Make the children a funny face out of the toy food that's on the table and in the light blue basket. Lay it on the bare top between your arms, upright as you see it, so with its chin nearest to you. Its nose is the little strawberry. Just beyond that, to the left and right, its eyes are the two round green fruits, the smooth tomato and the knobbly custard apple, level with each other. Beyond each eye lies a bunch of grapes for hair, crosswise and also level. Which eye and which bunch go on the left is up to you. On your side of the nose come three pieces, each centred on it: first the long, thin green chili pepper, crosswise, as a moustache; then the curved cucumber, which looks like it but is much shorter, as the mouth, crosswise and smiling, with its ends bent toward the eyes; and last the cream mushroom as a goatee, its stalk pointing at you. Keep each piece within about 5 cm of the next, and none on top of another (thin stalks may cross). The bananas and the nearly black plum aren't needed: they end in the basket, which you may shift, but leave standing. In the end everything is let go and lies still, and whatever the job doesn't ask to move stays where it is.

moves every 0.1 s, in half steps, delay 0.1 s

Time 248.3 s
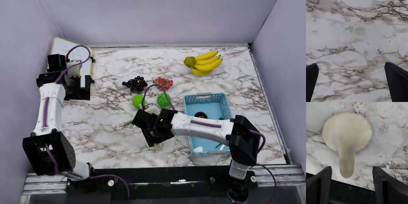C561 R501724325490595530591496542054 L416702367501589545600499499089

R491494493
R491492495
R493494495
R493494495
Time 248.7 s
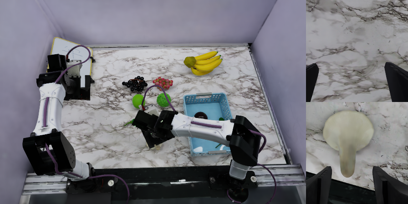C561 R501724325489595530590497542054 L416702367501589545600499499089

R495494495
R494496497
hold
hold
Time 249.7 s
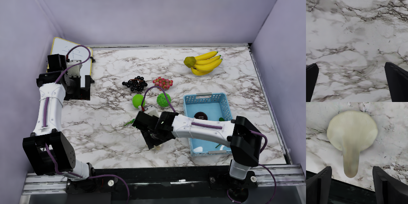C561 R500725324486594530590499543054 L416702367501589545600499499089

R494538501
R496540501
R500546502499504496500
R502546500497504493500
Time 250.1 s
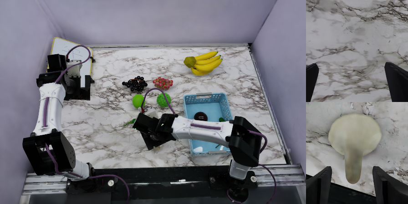C561 R499727324484594531590500544054 L416702367501589545600499499089

R500544500497504493500
R500540502499504494500
R502542500499504496500
R504540501499504496500
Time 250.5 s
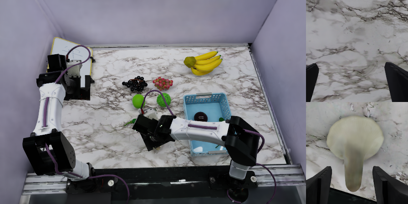C561 R499731324485594531590500544054 L416702367501589545600499499089

R504534501499504494500
R502526500499504496500
R502524502499504496500
R502522500499504496500
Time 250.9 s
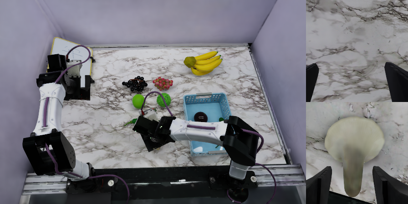C561 R499733324485594531590500544054 L416702367501589545600499499089

R504522501499504494500
R506520499497504493500
R506514501
R504504501
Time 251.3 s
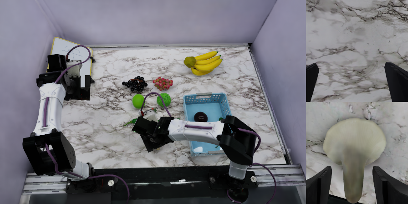C561 R499735324487595530590499543054 L416702367501589545600499499089

hold
hold
hold
hold
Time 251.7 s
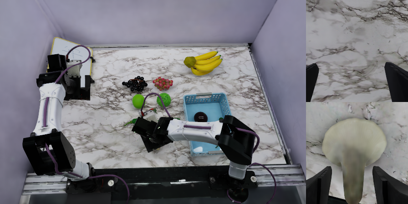C561 R499736324487595530591499542054 L416702367501589545600499499089

hold
hold
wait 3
R498498502502500500460
R497498504502500502460
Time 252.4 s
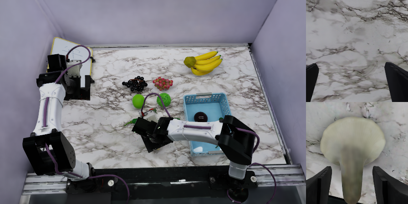C561 R500736324488595530591498542049 L416702367501589545600499499089

R497496504502500502460
R497496504502500502476
R497498504502500502477
R497498504502500502477
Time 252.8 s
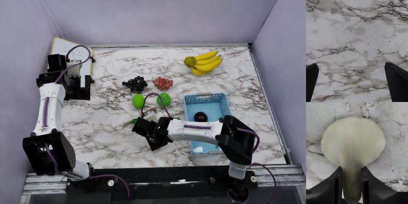C561 R500736324488595530591498542024 L416702367501589545600499499089

R496486497502514502490
R496474489502528500490
R493474479502540500490
R490476470502542500490
R495488467500540500490
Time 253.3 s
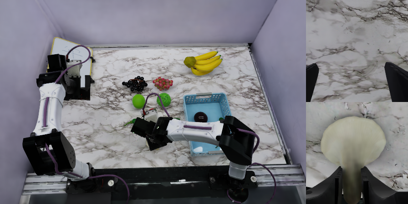C561 R499733322490594531595499532023 L416702367501589545600499499089

R504498474501532496490
R504506484501528496490
R502512490501526496490
R500518490501526496490
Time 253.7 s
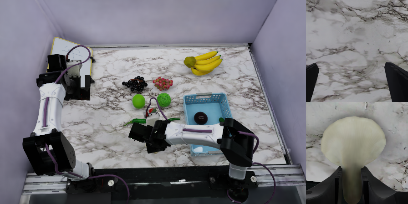C561 R498732319494594533599500516023 L416702367501589545600499499089

R500522488501524496490
R500520488501522496490
R499514492501516496490
R503510494501510496490
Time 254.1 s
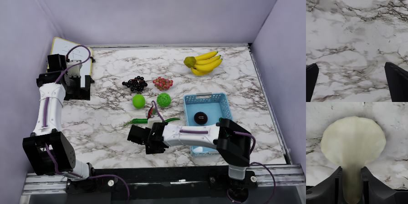C561 R497734318497594533600501506023 L416702367501589545600499499089

R503506496501504494490
R503504496
R503504496
R503504496
